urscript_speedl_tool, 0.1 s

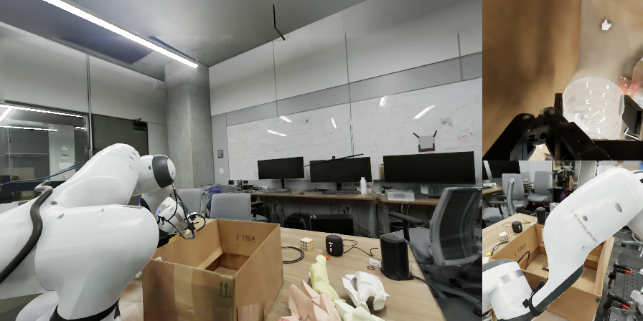R -219 442 1066, 55 82 15, -80 47 37, 58. Camera 538, 0 -3 100, 100 6 0

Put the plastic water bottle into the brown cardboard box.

speedl(in_tool([-0.080, -0.037, -0.169, -0.23, -0.05, -0.11]), a=5)
rq_move(200)
